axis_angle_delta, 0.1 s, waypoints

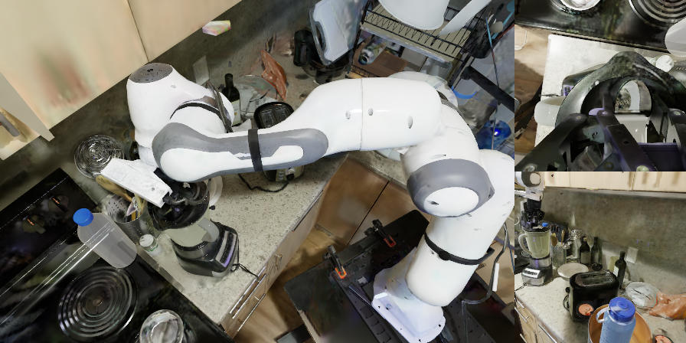R 408 503 356, -14 20 -97, 86 52 -1, 40. Camera 7 495 1032, 48 -27 -84, -50 -87 0

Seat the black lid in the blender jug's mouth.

position: -0.1 0.0 -0.7; rotation: 0.88 0.33 0.33 2.6; gripper: 0.0
